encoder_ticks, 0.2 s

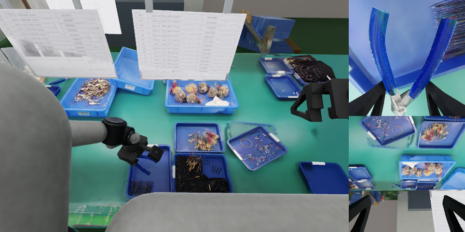R joints 48 79 110 -140 23 -68 -91, 320 -242 410, 54 3 -84, -3 100 2, 90. L joints -45 57 -79 -108 -23 28 -54, 389 201 65, -1 2 -100, -94 34 2, 48. Torso joints 680. Base. Camera 62 58 665, 68 0 -74, 1 -100 1
2598,2951,3299,453,2311,1279,1012,90,1540,2699,1153,817,1791,2361,1435,48,680,0,0,2048

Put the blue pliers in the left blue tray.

2598,2951,3299,453,2311,1279,1012,89,1546,2651,1160,860,1759,2310,1431,4,680,0,0,2048
